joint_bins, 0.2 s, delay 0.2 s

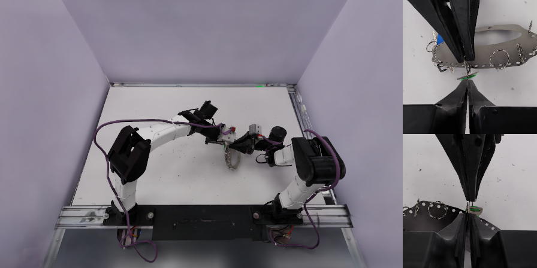R joints 1 100 25 65 -81 -13, 281 -130 109, 13 99 -3, 99 -13 5, 2. L joints -44 114 87 -29 41 59, 290 -90 114, -14 -76 -64, -92 34 -20, 3. Camera -110 11 854, 52 -1 -86, -1 -100 0

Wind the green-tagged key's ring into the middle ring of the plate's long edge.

131 128 128 131 131 131 0 129 128 128 125 126 129 0
